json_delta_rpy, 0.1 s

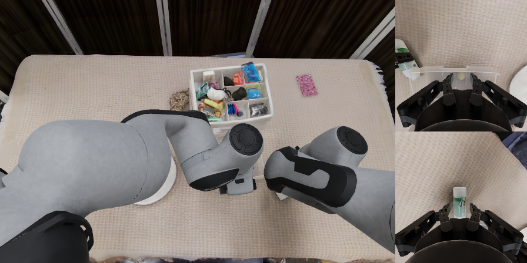R 401 -237 36, -9 16 -98, -52 84 19, 53. L 414 -73 42, 0 0 -100, -18 98 0, 45. Camera 239 24 860, 35 0 -94, 6 -100 2

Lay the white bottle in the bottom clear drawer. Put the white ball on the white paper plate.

{"right": {"position": {"x": 0.4, "y": 0.4, "z": -2.0}, "grip": 0.62}, "left": {"position": {"x": 0.7, "y": 0.1, "z": -2.4}}}
